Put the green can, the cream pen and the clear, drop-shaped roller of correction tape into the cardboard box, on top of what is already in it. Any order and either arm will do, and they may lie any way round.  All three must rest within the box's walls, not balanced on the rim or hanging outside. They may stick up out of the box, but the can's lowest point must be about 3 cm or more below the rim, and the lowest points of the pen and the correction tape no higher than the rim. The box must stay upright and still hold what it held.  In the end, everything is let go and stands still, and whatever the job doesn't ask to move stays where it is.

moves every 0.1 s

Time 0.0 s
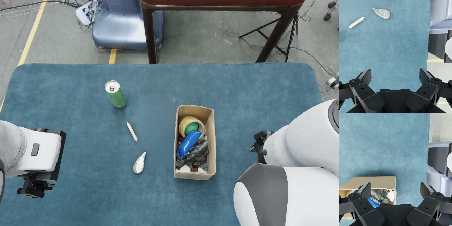C567 R556643269501600500496500400085e553557151 L429640270500600501499501400085e429558151

R513501500 L507510509500505500460
R526502500 L514520518500510500460
R526502500 L514520518500510500460
R535504499 L519529522498513500475
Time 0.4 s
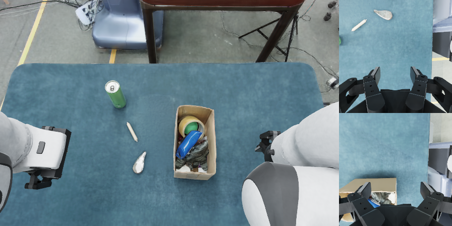C567 R560643269500600500495500400085e553557151 L431643273500600503493502400049e428556154

R540505499 L521534525498515500491
R545507499 L524538529498517500500
R537507500 L521532524498514500500
R537508501 L522532525497514500500
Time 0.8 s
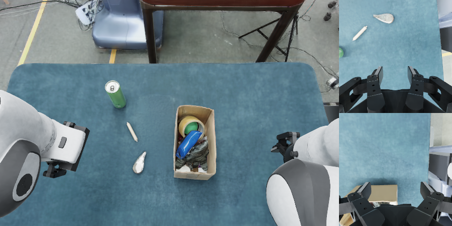C567 R571643269500600501495501400085e553557151 L436652280500600502479502402045e427553165

R537509502 L522531528498515500500
R540510502 L525533532498517500500
R534509502 L521528527498514500500
R532508502 L522531527498514500500
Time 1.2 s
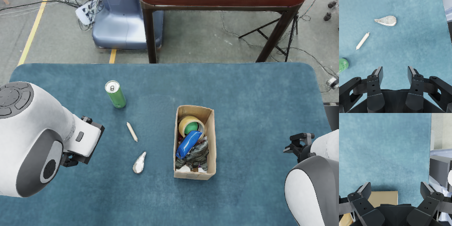C567 R579644269500600502495502400085e554556153 L440658286500600502467502406045e428550175

R530507503 L523532529498515500500
R531507503 L525535532498517500500
R527506502 L522530526498514500500
R524506502 L522532527498514500500
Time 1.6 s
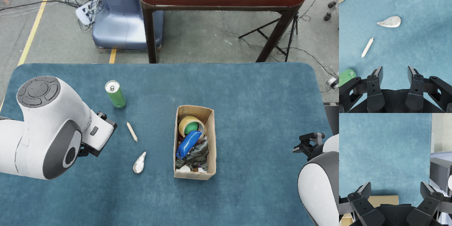C567 R586645269500600502495502400085e554555155 L445667294500600501453501412045e430549189

R521506502 L523534528499515500500
R520506502 L525537531499517500500
R517506502 L521531526499514500500
R514506501 L522534526498514500500
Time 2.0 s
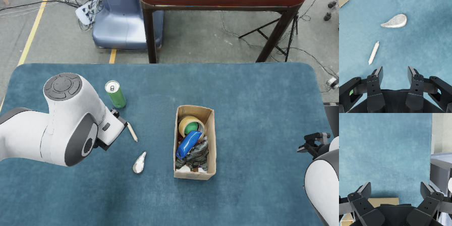C567 R589645270500600502495502400085e554555157 L450675301500600501441501419045e432551201

R511505501 L522536528498516500500
R510505501 L524539530499518500500
R509504501 L520533525499514500500
R509504501 L520536524499514500500
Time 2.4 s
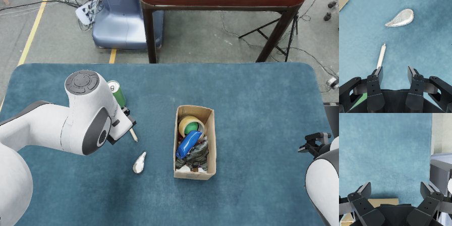C567 R589646270500600501495501400085e554554157 L455684308500600501430500429045e435554213

R508504501 L519538524499515500500
R506504501 L519538524499516500500
R503502501 L516532520499513500500
L513530517499512500500
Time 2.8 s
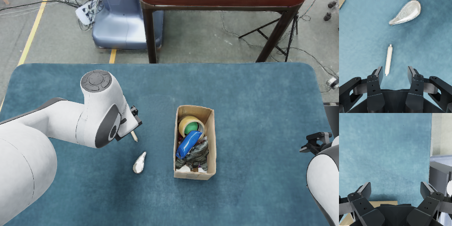C567 R591647270501600499496499400085e555553160 L459692313500600500421500438045e437558223

L511527515500511500500
R499498500 L509525513500510500500
R499499499 L507523511500509501500
R498499499 L506520509500508501500
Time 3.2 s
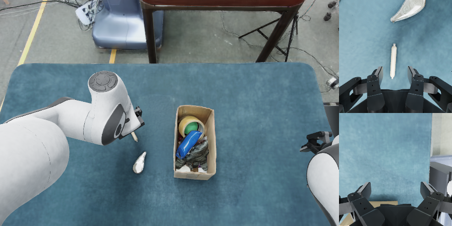C567 R592647270501600499496499400085e555553160 L461698316501600500417500445045e438561229

R498499499 L505515507500506501500
R498499499 L504514506500505501500
R498499499 L503514505500504501500
R498499499 L503515504501504500500
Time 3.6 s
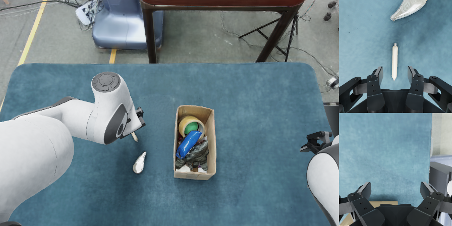C567 R592647270501600499496499400085e555553160 L462700317500600499415500447045e439563231

R498499499 L503516504501505500500
R498499499 L503516504500504500500
R498499499 L502513503500504501500
R498499499 L502510503500503501500
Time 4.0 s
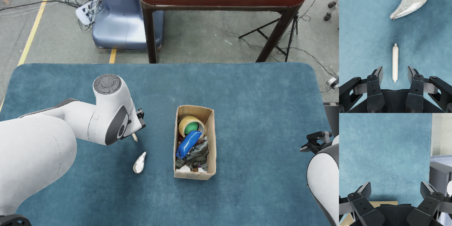C567 R592647270501600499496499400085e555553160 L462703317501600500414500449045e439564232

R498499499 L502508503
R498500499 L502506503
R498500499 L502506503
R498501498 L502506503
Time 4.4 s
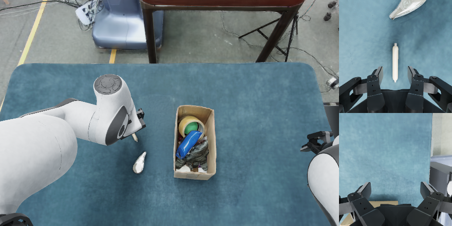C567 R592646270501600500496500400085e555553160 L462703317500600500414500449045e439564233

R498501498 L502506503
R498501498 L501505502
R499501499 L501503502
L500501501
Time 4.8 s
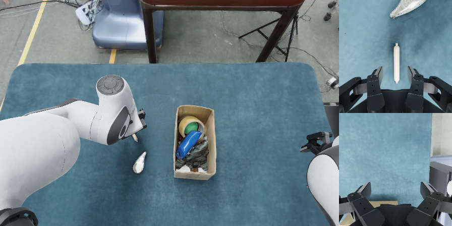C567 R591647270501600500496500400085e555554160 L462705318500600500413500451045e440565234

hold
hold
hold
L499499499
L499499499
L499499499
L499499499
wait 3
L499507498
L499514498
L499519497
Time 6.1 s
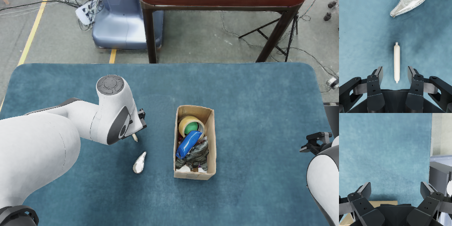C567 R591647270501600500496500400085e555554160 L462706318500600500413500451045e440565235

L499522497
L499521497
L499517498
L498514499
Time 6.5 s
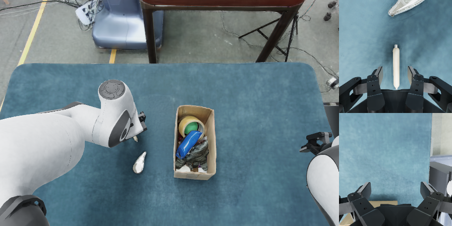C567 R591647270501600500496500400085e555554160 L462711318500600500413500451045e440567237

L498512500
L499512500
L499513500
L499511500
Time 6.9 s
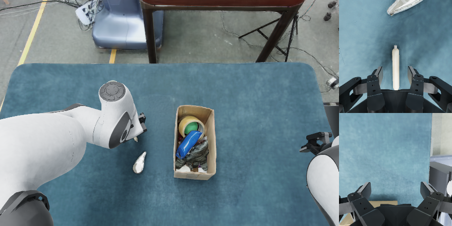C567 R591647270501600500496500400085e555554160 L462713317500600500413500451045e440569239

L499509501
L499507501
L499505501
L499504502
L499504502
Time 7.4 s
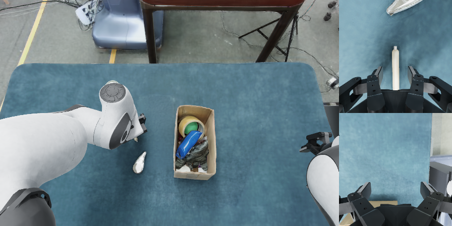C567 R591647270501600500496500400085e555554160 L462714317500600500413500451045e440569239

L499504501
L499503501
L499502501
hold
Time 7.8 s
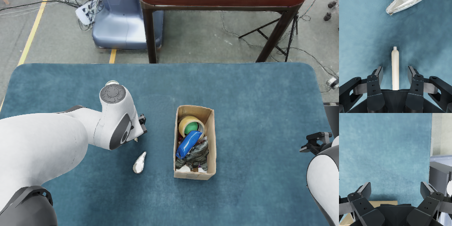C567 R591647270501600500496500400085e555554160 L462715317500600500413500451045e440570240

L499500502
L500499502
hold
hold
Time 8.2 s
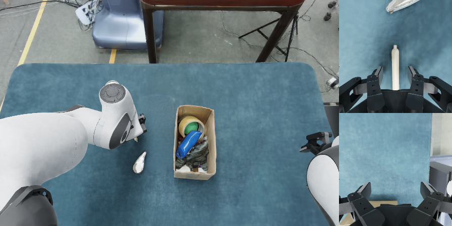C567 R591647270501600500496500400085e555554160 L462715318500600500413500451045e440570240

hold
hold
hold
L500500499500500500460
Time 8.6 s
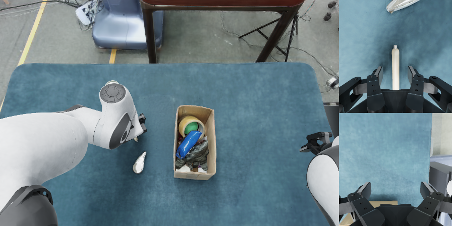C567 R591647270501600500496500400085e555554160 L462715318500600500413500451045e440570240

L500500499500500500460
L500500499500500500460
L500500499500500500470
L500500499500500500486
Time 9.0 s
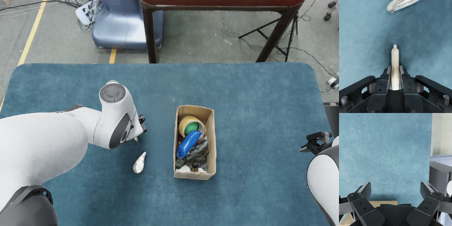C567 R591647270501600500496500400085e555554160 L462715318500600500413500451012e440570240

L500500499500500500488
L500500499500500500488
L500500499500500500488
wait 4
L501484499500503500490
L501469498500506500490
L506446496500514500490
L510425493499521500490
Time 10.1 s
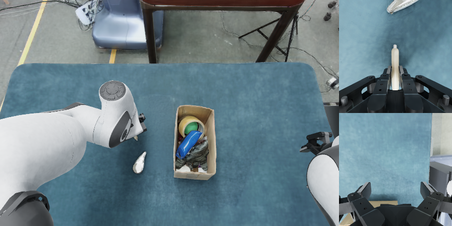C567 R591647270501600500496500400085e555554160 L463710318500600501410500456012e440567237

L520415487499527500490
L516432487499520500490
L519437483499521500490
L526445478499523500490
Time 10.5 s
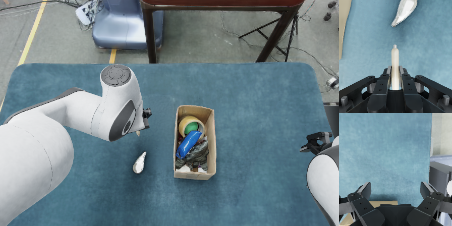C567 R591647270501600500496500400085e555554160 L470690317500600501403500476012e439559225

L536446474499528500490
L540451473499526500490
L541457473499523500490
L539462475499520500490
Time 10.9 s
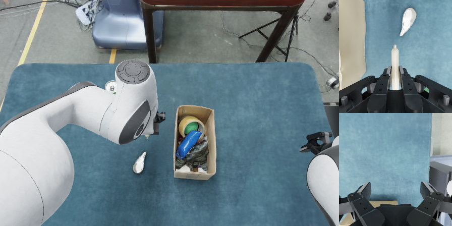C567 R591647270501600500496500400085e555554160 L483678311499600501400499499012e440556217

L528472481498516500490
L528476482498515499490
L530477482498515499490
L535476479498517499490
